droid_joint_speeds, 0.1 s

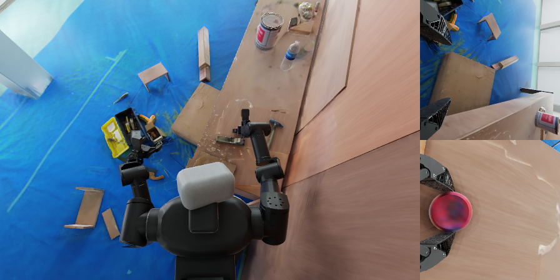R joints -42 -13 20 -54 -40 64 -18, 587 -240 10, 37 0 -93, -2 -100 0, 68. L joints 6 7 19 -117 -13 47 -44, 490 325 142, 79 -25 -56, -28 -96 2, 92. Camera 15 -19 1294, 37 0 -93, -2 -100 0

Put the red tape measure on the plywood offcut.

[0.06, -0.05, -0.17, -0.42, -0.18, 0.39, -0.28, 0.72, 0.00, 0.00, 0.00, 0.00, 0.00, 0.00, 0.00, 0.00]
